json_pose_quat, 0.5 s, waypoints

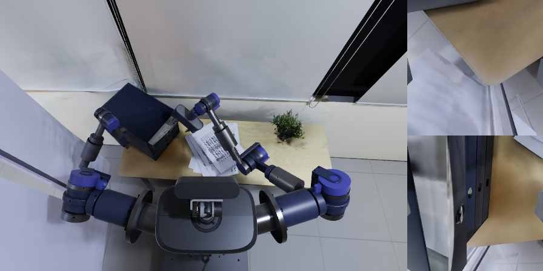R 486 137 291, 25 38 -89, -49 -74 -45, 90. L 419 475 212, 1 1 -100, -68 -73 -1, 90. Camera -157 3 1420, 45 0 -89, 0 -100 -1
{"right": {"position": [0.486, 0.137, 0.291], "rotation": [0.222, -0.932, 0.280, -0.067], "gripper": 0.090}, "left": {"position": [0.419, 0.475, 0.212], "rotation": [0.006, -0.931, 0.366, -0.004], "gripper": 0.090}}

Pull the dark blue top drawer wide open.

{"right": {"position": [0.479, 0.159, 0.300], "rotation": [0.229, -0.929, 0.283, -0.071]}, "left": {"position": [0.420, 0.476, 0.214], "rotation": [0.007, -0.931, 0.366, -0.004]}}
